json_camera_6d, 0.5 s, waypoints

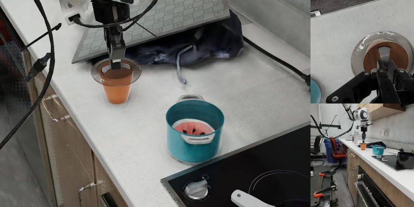R -88 -89 1078, 0 78 63, -25 -61 75, 12. Camera 683, 0 -80 -61
{"arm": {"position": [-0.088, -0.089, 1.078], "rotation": [-0.967, 0.159, -0.198, -0.254, -0.607, 0.753], "gripper": 0.012}}

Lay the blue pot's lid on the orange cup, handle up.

{"arm": {"position": [-0.088, -0.088, 1.075], "rotation": [-0.968, 0.158, -0.197, -0.253, -0.606, 0.754], "gripper": 0.000}}
